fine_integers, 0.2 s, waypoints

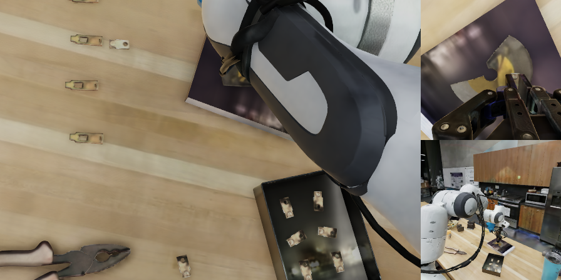R 608 -52 35, 0 1 -100, 78 62 1, 11. Camera 297 206 695, 27 -27 -92, -7 -96 26
60777,-5199,3453,-13636,-28229,-161,1119

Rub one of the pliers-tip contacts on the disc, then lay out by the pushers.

59734,-5030,3052,-12801,-28649,51,0
